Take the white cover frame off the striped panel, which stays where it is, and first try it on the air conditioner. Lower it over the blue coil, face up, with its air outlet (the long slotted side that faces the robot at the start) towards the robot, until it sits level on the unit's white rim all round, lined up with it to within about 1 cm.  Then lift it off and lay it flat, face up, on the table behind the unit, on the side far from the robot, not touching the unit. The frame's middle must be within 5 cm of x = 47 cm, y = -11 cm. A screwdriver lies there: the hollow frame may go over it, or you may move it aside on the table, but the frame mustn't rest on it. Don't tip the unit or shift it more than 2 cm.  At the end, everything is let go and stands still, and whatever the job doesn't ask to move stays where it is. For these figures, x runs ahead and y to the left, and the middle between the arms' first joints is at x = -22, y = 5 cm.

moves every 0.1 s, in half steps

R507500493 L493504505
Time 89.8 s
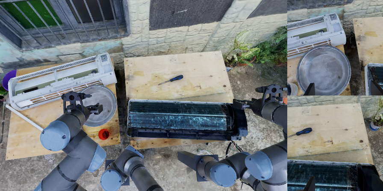C575 R623684295498589545600500504087 L439680287496588548600501507088

R514500488 L487508508500502500500
R535502469497500506500 L466522523500508502500
R554504454495500507500 L446534534497512504500
R577506436492498513500 L416552553497522506500
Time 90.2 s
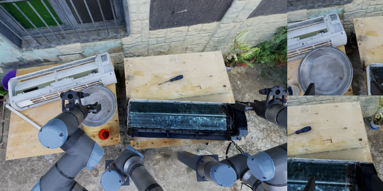C575 R627684292497590544600501504087 L435682289496588548600502504088

R592506422489498518500 L392566568495530507500
R604506411486498522500 L367582584492544509500
R608504406486498524500 L349592595492554513500
R610502406486498526500 L336600601490564515500
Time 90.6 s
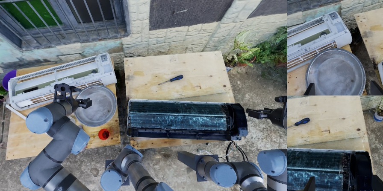C575 R639686282489592539599510505087 L421691298501589545599505487088

R613502405486498526500 L329604606489570516500
R606502410486498522500 L327610608489576518500
R601502415489498520500 L326614610489578518500
R580500432492498515500 L328618608489580520500
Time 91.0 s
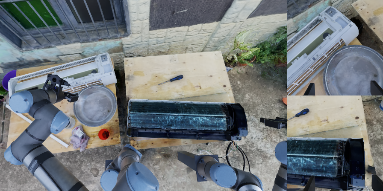C575 R650686272481592534598518505087 L403702310507591540592510461088

R563500447494500511500 L330622608489582520500
R540498466497500508500 L332628609489582520500
R524498480 L336632609487582520500
R512498490 L345642609487578518500
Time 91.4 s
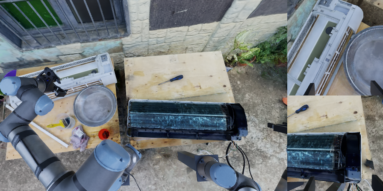C575 R657686266477592531597523504087 L380719324512594531569515429088

R507498495 L351650607487576518500
R504500499 L368654600490566515500
R502500498 L386658593492560513500
L415646577492548511500
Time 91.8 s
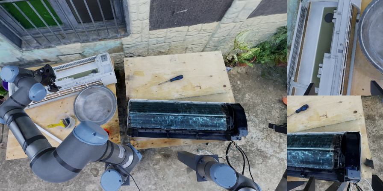C575 R658686266476592531597523504087 L364736336513596523545515412088

L439636563494538509500
L462608545497526508500
L479584531497518506500
L489554518499510504500
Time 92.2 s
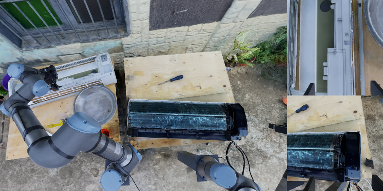C575 R658686266476592531597523504087 L358750342513597520533514407088

L494534511500506502500
L497518508
L499510504
L500506502
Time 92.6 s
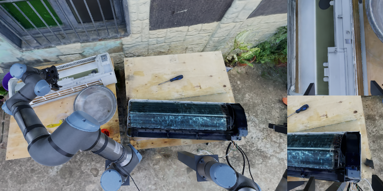C575 R658686266476592531597523504087 L358753343513597519531515406088

L500504502
hold
hold
hold
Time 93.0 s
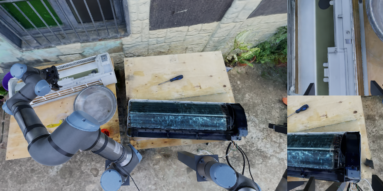C575 R658686266477592531597523504087 L358753343513597519531515406088

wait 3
L502508500
L504516503
L507542507
L511568510
L514592514
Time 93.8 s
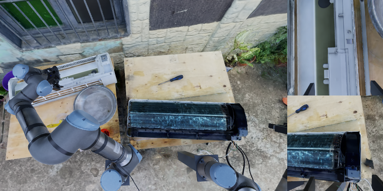C575 R658686266477592531597523504087 L358757344512597520531515406088

L516608517
L516604517
L514594514
L512574512
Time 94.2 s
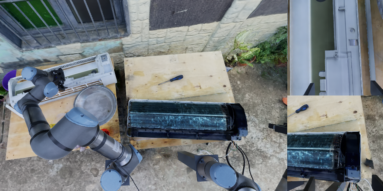C575 R658686266477592531597523504087 L360769346512597520531515406088

L509560508
L507540505
L506526503
L504516501498500498460
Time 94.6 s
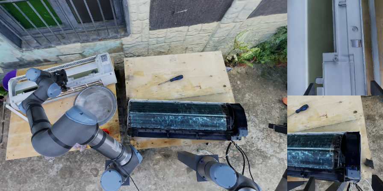C575 R658686266476592531597523504087 L360775347512597520531515406088

L502510498498500498460
L502506498498500498460
hold
L500498500500500500460
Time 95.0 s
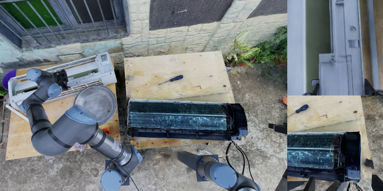C575 R658686266476592531597523504087 L361776347513597519531514406068

L500498500500500500460
L500498500500500500460
L500490502500500500460
L497482506
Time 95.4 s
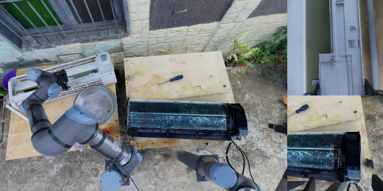C575 R658686266476592531597523504087 L361776347514597519531514406067

L496462512
L493444519
L491424521
L491408521
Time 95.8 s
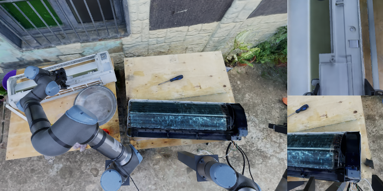C575 R658686266476592531597523504087 L360771349514597518531513406067

L493382517
L496362512
L512336502
L528316492
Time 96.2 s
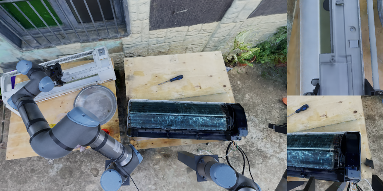C575 R658686266476592531597523504087 L360757350514597518531513406067

L564314478502502502490
L595316465502504502490
L629336452502506502490
L654358440502506502490
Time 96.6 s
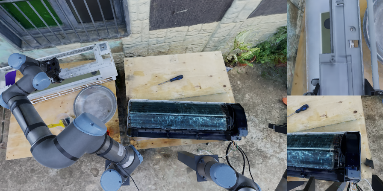C575 R658686266476592531597523504087 L370735347514597518530513406067

L675386431502508500490
L688406425502508500490
L697426423502508500490
L704442420502510500490
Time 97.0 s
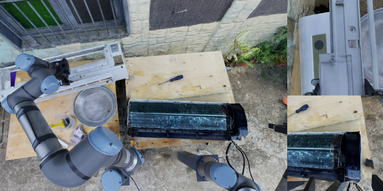C575 R658686266476592531597523504087 L392724338515597518527514405067

L708456418502510500490
L708466418502510500490
L710476417502510500490
L710482419502510500490
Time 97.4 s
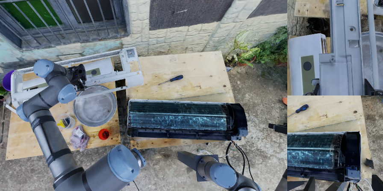C575 R658686266476592531597523504087 L417719328516597517523513404067

L710488417502510500490
L710492417504512501490
L710496417504512501490
L710498417504512501490
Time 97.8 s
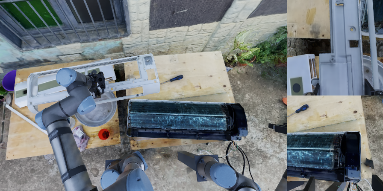C575 R658686266476592531597523504087 L443719318517597517519514403067

L710500417504512501490
L710502417502512500490
L708502416502512500490
L708502416502512500490
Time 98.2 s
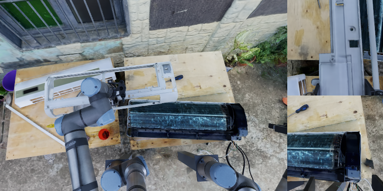C575 R658686266476592531597523504087 L469719309518597517514514402067

L708502416502512500490
L708502416504512501490
L708502416504512501490
L708502416504512501490
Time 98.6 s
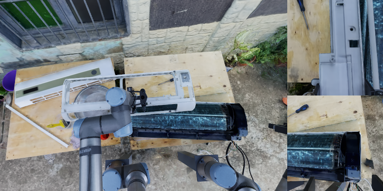C575 R658686266476592531597523504087 L494720299519597516509515401067

L708502416502510500490
L710500417502510500490
L710500417502510498490
L710502417502510498490
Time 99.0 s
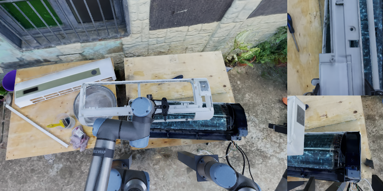C575 R658686266476592531597523504087 L519720289519597515504515401067

L710502417502510498490
L710500419504508499490
L710500419504508499490
L710500419504508499490
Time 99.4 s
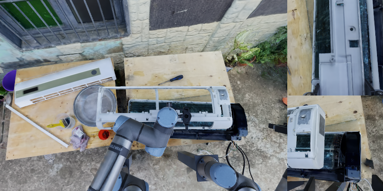C575 R658686266476592531597523504087 L544721279520597515501515401067

L701500423502506498490
L690498426502506498490
L664498436
L642498446
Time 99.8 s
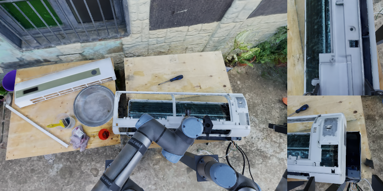C575 R658686266476592531597523504087 L567721270521597515498515401067

L608498459
L580498470
L552496482
L530496491
